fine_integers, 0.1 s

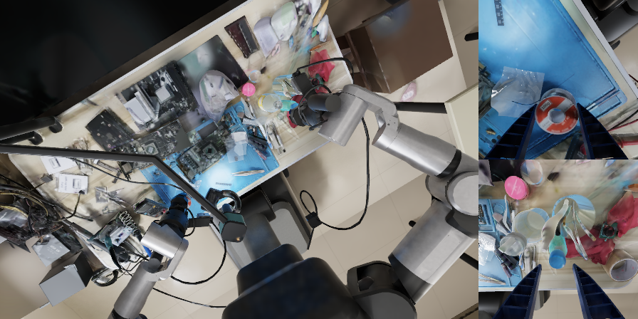R 363 -348 172, 0 0 -100, 0 -100 0, 43. L 245 161 36, -9 -11 -99, -80 60 0, 55. Camera 582 -104 1003, -30 0 -95, -49 -86 15
36307,-34785,17154,31405,11,-40,4341,24529,16098,3604,13397,-26994,918,5518

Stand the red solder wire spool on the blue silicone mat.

36304,-34801,17143,31412,3,-50,4402,23946,15320,3612,12946,-27213,882,4402
